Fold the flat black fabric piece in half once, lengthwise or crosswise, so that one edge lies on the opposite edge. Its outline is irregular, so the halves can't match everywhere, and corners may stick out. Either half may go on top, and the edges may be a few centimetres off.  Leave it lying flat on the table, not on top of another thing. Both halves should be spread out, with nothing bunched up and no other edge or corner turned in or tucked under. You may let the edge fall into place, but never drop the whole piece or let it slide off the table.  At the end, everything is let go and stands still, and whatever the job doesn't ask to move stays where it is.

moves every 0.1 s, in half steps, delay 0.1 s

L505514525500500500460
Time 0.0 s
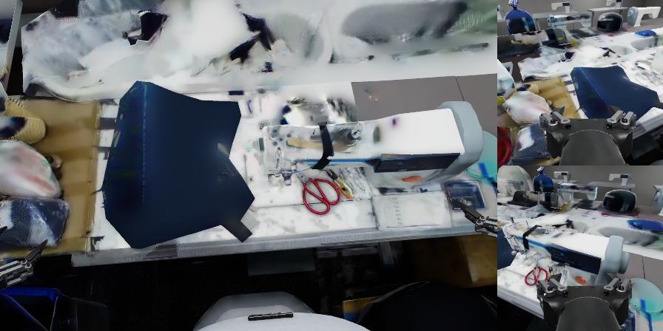C568 R614685308463557574589500545090e623658166 L390685285524557579596500471090e409653144

L511528551500500500460
L521548585494498499465e428476551
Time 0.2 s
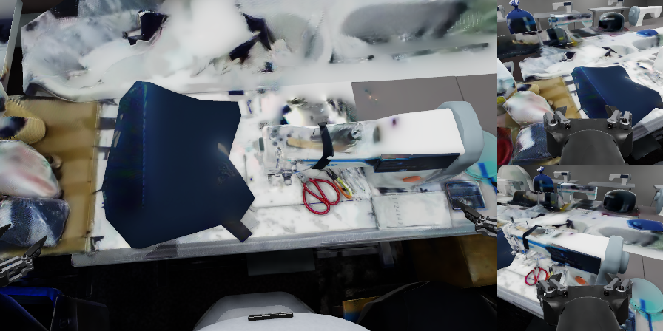C568 R614685308463557574589500545090e623658166 L390686288523557579596501472071e407653145

L525562603488494501484e405462574
L533576606482492502495
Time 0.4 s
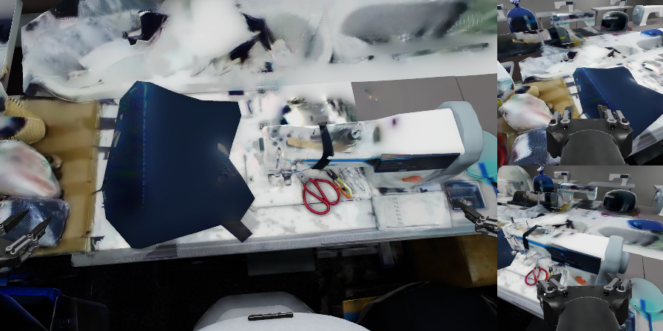C568 R614685308463557574589500545090e623658166 L391691298521558579597500474049e400652151

L533576606484492502500
L530572610484492502500e405460633
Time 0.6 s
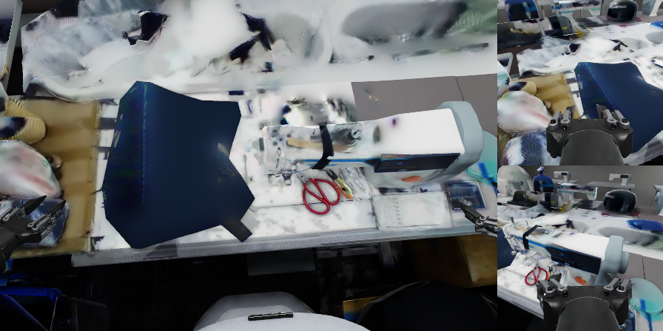C568 R614685308463557574589500545090e623658166 L393699309517563576598500478046e389649162

L525576607484492502500e411438649
L521584603481492504500
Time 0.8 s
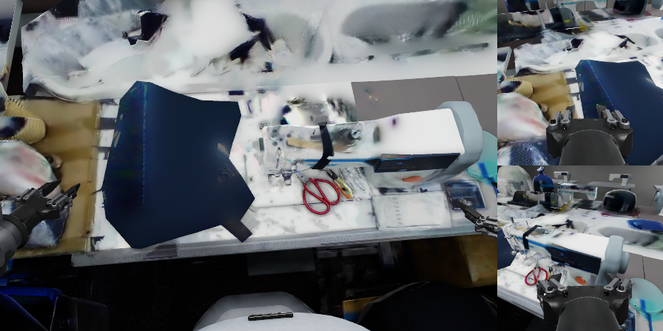C568 R614685308463557574589500545090e623658166 L396705320514567573598499482046e380646176

L516588598481490504500
L515586602481490504500
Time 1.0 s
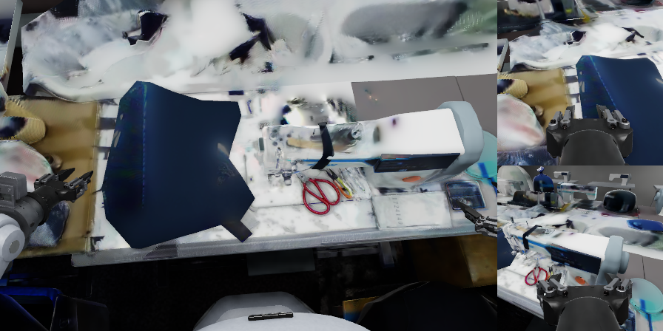C568 R614685308463557574589500545090e623658166 L399713331511571569599499485046e373639192

L511590600481490504500
L503586583483490504500
